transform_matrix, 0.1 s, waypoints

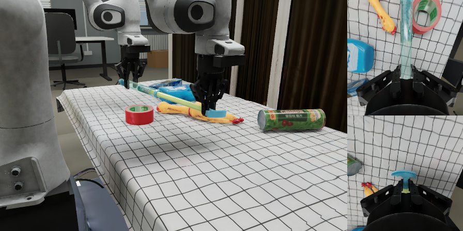R 458 -227 108, 0 0 -100, -98 -18 0, 15. L 378 211 106, -1 0 -100, -98 -18 1, 26. Camera 25 -843 337, 44 84 -32, 89 -46 1
right matrix: 0.175 -0.985 -0.003 0.458 -0.985 -0.175 0.000 -0.227 -0.001 0.003 -1.000 0.108; gripper: 0.015
left matrix: 0.179 -0.984 -0.012 0.378 -0.984 -0.179 -0.002 0.211 -0.001 0.012 -1.000 0.106; gripper: 0.026

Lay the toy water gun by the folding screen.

right matrix: 0.225 -0.974 -0.001 0.474 -0.974 -0.225 0.001 -0.213 -0.001 0.001 -1.000 0.107; gripper: 0.000
left matrix: 0.197 -0.980 -0.003 0.363 -0.980 -0.197 0.000 0.253 0.000 0.003 -1.000 0.107; gripper: 0.000
